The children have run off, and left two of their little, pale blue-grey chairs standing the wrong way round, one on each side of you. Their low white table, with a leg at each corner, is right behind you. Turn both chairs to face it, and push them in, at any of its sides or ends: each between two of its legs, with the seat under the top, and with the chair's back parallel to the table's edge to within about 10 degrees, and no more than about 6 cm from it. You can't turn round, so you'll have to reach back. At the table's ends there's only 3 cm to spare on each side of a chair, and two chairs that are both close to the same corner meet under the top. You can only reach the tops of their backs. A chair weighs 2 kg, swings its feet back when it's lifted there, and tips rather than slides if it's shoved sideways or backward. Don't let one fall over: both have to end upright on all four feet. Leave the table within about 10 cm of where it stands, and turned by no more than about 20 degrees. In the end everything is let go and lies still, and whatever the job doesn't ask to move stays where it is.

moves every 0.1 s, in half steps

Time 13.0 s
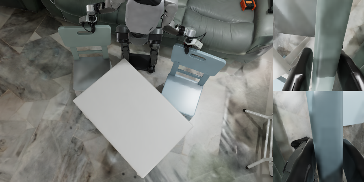C570 R599872456510596475452483414030e561813468 L432871495499599485486515598026e471801493

R503496492496508498490 L480486504501492508490
R502496498 L479486508501496508490
R502498502 L479488510501500508490
R504496502 L479488510501500508490
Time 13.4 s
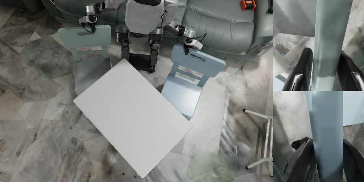C570 R599872456510596475450483415030e561813468 L432871494499599485483515598026e472801493

R504496502 L479488510501500508490
R506496502 L481488510501500508490
R508496501 L481488508500500506490
R508496501 L483490507
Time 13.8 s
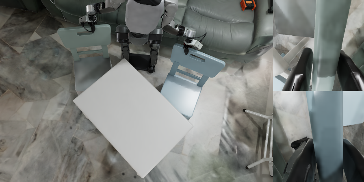C570 R599872456509596474450482416030e561813468 L431870495498599485483514597025e471801493

R506496502 L486494503
R506496502 L494498502
R506496502
R506498503
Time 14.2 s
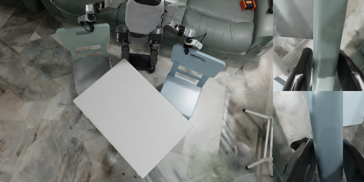C570 R599872456509596473449481416030e561813468 L429870496496599486482514597025e471800494

R506498503
R499498492498506500490 L501500492496492498490
R493500483494514502490 L501500484492484499490
R486500471489520507490 L500502474486476497490
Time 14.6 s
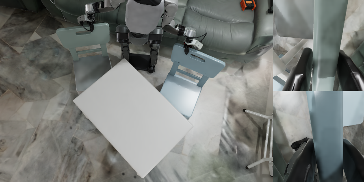C570 R599872456508596473447481417030e561813469 L429869496496599486478513597025e470800494

R478502458483524511490 L501504460482472495490
R469502442481526514490 L502504448477472492490
R458502429479524516490 L507506439475472490490
R451502414481522516490 L510506425479472490490
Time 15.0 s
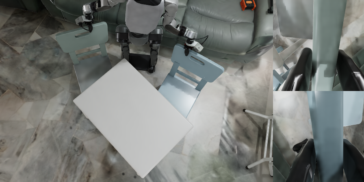C570 R600872453505595470439479424030e563813470 L426869494499598481466517592026e466797495

R444502404485518513490 L515506412483470491490
R439500395487516513490 L520504398485470491490
R435500391487514513490 L525506390487470491490
R431500395489514513490 L527504387489472489490
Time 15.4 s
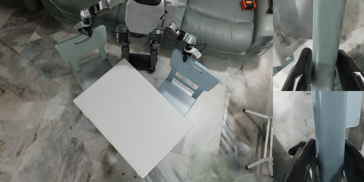C570 R595872439501595468434477429030e562812462 L426869480504598479450520585027e464798489

R429502397491512513490 L529504387489474491490
R439500423491510513490 L527504415491482491490
R433500421491512513490 L533502415491486493490
R429500416491512513490 L537502409491486493490
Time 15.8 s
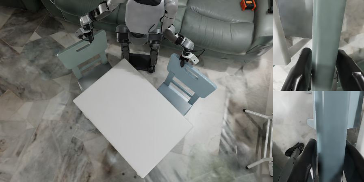C570 R591873430500595469432477431029e560810456 L428870470507598480443520580027e464799484

R437496423491512511490 L531500419491488493490
R427498418489514513490 L541502408489486493490
R415500417491512515490 L552502399489484491490
R428496426491510513490 L545502412489488491490
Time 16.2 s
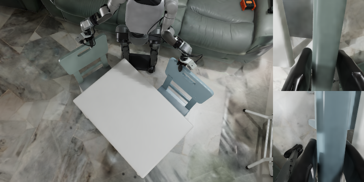C570 R586873422501595469430478432028e558808450 L430870460507598482439519577027e466800479

R419496418487512515490 L550500406487486491490
R411496415489512515490 L558500401489486489490
R420494424489512515490 L549498412489488491490
R415492421487510515490 L553496409487488491490
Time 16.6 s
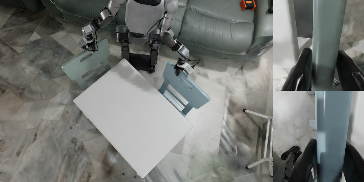C570 R582874416500595469428479434028e557805447 L434870453508598482436519574026e468801475

R416492425489508515490 L557498413487490491490
R417490423489506515490 L555496411489490491490
R422488426487506513490 L553496413487490493490
R426488432487508513490 L550496420489490493490
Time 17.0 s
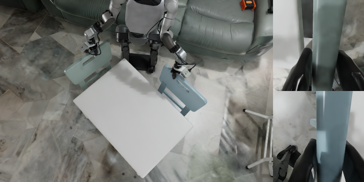C570 R576875410499595470429479433027e555803443 L439871446509598483434518573026e470801470

R432486435489508511490 L548496428489492493490
R437484439489508511490 L543496434489492493490
R437484441489508511490 L541496438489492493490
R437484445489508511490 L539496439489492493490
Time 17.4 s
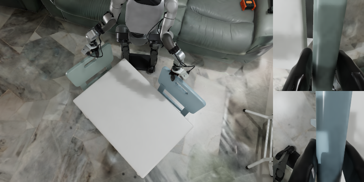C570 R574875407500596470429479433027e556802441 L440871443508598484433518572026e472801468

R437486447489508511490 L541496436489492493490
R500500500500500500490 L500500500500500500490
R500500500500500500490 L500500500
R509496509 L502498494
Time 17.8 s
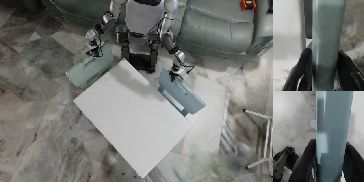C570 R574875406501595468430478432027e555802441 L440872444508598484434517573025e472801469

R507498509 L508496481
R498496502 L510496479
R492496497 L510496479
R492496497 L510496479
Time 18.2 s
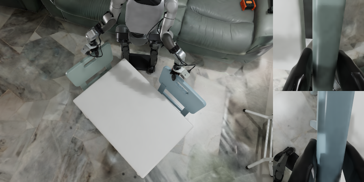C570 R576875408501595468430478432027e556802442 L440872444507598484434517573025e472801469

R492496495 L510496479
R492496495 L510498481
R492496495 L509498483
R492498495 L509500485
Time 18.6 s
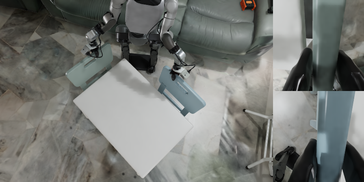C570 R575875408501595469430479432027e555802442 L440871443507599485434516573025e472801468

R494498495 L507500487
R494498495 L507500491
R494498495 L505500494
R496498494 L505500494
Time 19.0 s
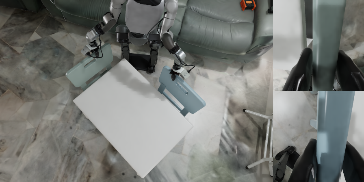C570 R575875408501595470430479432027e555802442 L440872442507599485434516573025e472801468

R496498494 L505500494
R491492493 L507494489
R485486491 L511488485
R481484488500502502490 L514488479496498498490
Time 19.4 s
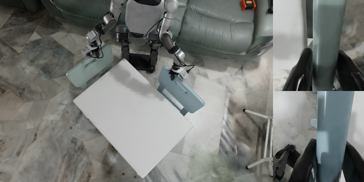C570 R573875408500596471430479432027e554802442 L441871441507599485433516573025e473801467

R482482481498504502490 L514488475494498498490
R487484469492504503490 L516492471492496497490
R483488463488506505490 L519494462487496493490
R478492458487506507490 L521496460487494493490
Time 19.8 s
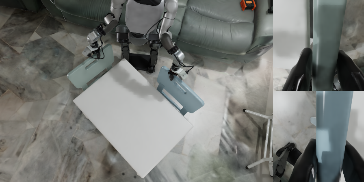C570 R572874407499596473429480433027e554801441 L443870439508598484432517572026e474801466

R472494454485506507490 L521498462487494491490
R466492455483506509490 L519498466489496491490
R465492463485504511490 L516498473491498493490
R463492465487504511490 L514496475492498495490
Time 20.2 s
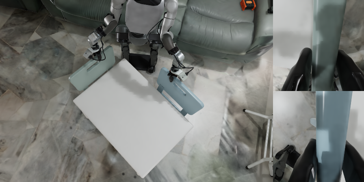C570 R571874405499596471428480434027e555800440 L445871435511598482431520569027e474801465

R463492463487504511490 L512496477494498495490
R463490461487504511490 L512496477494498497490
R465496467491504507490 L512502479498500500490
R467500471496504502490 L511508483500500502490
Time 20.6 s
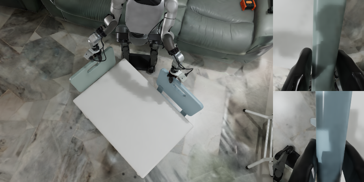C570 R570875403499596471427480434027e557800439 L446871434510598482430520569026e474801464

R470500474494504504490 L507506487
R470498480494504504490 L505504494
R473500490495504506490 L503500494
R475498490497502506490 L503500494
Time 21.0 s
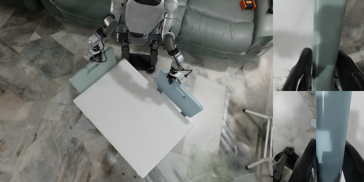C570 R570875401500596470427480435027e557799438 L446872433510598483430519569026e474800463

R473500490497504506490 L505500494
R473500492497504506490 L505500492
R477500492497504506490 L503500494
R479500494497502506490 L503500494
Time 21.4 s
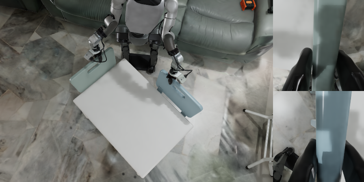C570 R569875400500595470427480435027e557799438 L446872433509598483430519569026e474800463

R477500494497504506490 L505500494
R482500495497502506490 L505500494
R484498495497502506490 L505500494
R484498495498502506490 L505500494
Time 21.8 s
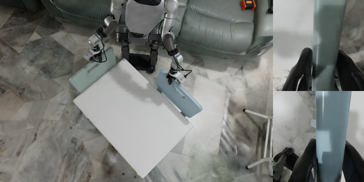C570 R569875400500595470427480435027e557799438 L446872433509598483430519569026e474800463

R486500495498502506490 L505500494
R488500497 L503500494
R492498497 L505500494
R496496496 L505500494
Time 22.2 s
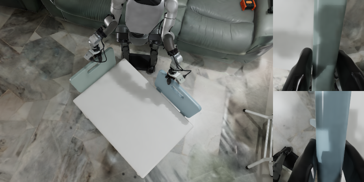C570 R567875400498595470426478436028e557799438 L446872433509598483430519569026e474800463

R500498496 L505500494
R502498496 L505500494
R502498496 L505500494
R504498498 L505500494
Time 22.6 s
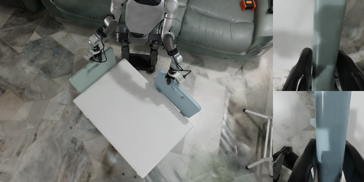C570 R567875400497595470427477436028e557799438 L446872433509598483430519569026e474800463

R502498498 L505500494
R502498498 L505500494
R502498498 L505500494
L505500494
L505500494
L505500494
R502498498498500500535 L505500494498500500537
R502498498498500500535 L505500494498500500537
R508502501502500496530 L504500498500500500531
R523508512507498489510 L493504515506502502510
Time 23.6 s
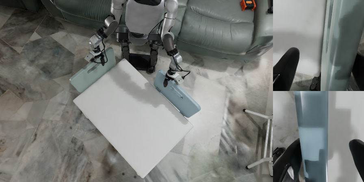C570 R563873397492593465427471438061e556798438 L448871429511597478430523567061e475800462

R526512520509498489500 L490506525510502503500
R518512525509498493500 L492506525510502503500
R514512523508500495500 L496506522508502501500
R507510517506500498500 L495504516
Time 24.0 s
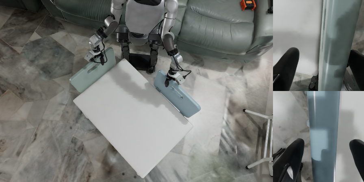C570 R566874398496594467427475436062e556798438 L447871431510598480430521568062e475800463

R513470511506502496500 L493468515504500504500
R523430506507502493500 L489432515506500505500
R534400503507500491500 L485402513507498507500
R542390501505498492500 L485392509505498508500
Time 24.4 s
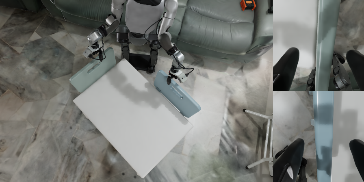C570 R569863399499596471426480436062e551797437 L445860434508598484430517569062e476802465

R526428502503500494500 L494428504
R512462499 L496466502
R500488496 L500492502
R498492494
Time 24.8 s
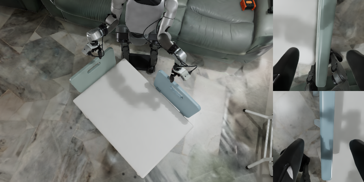C570 R572857400501596473425482436062e550795436 L445854434506599484429515569062e476802466

R498494494
R500494494
R500496494
R500496496
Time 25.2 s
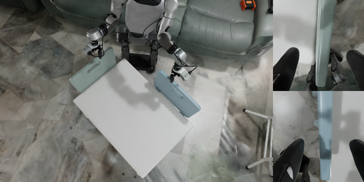C570 R572856400501596472425482436062e550795436 L445854434506599485429515569062e476802466

hold
hold
hold
hold
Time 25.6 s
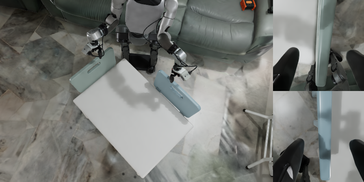C570 R572856399501596472425482436062e550795436 L445854434506599485429515569062e476802466

hold
hold
hold
hold
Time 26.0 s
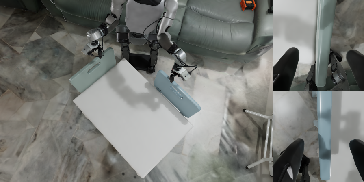C570 R572856399501596472425482436062e550795436 L445854434506599485429515569062e476802466

hold
hold
hold
hold
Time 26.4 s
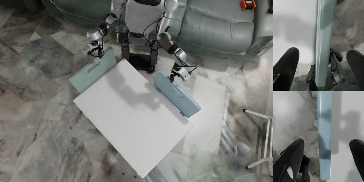C570 R572856399501596472425482436062e550795436 L445854434506599485429515569062e476802466

done
